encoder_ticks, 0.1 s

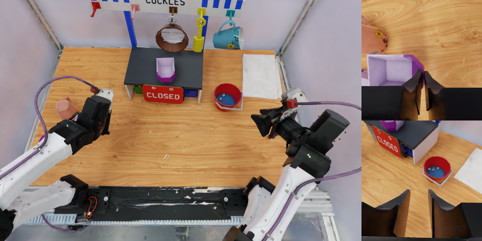R joints -39 37 46 -43 -66 -33, 218 -290 263, 83 51 -23, 52 -85 2, 29. L joints -29 59 38 -30 -27 -8, 256 246 115, 70 13 -70, -8 -96 -26, 6. Camera -112 -39 855, 46 -1 -89, 0 -100 2
1609,2469,2576,1556,1300,1673,29,1717,2721,2484,1710,1738,1954,6

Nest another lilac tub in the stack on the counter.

1609,2469,2576,1556,1300,1673,30,1701,2786,2637,1666,1873,2119,0
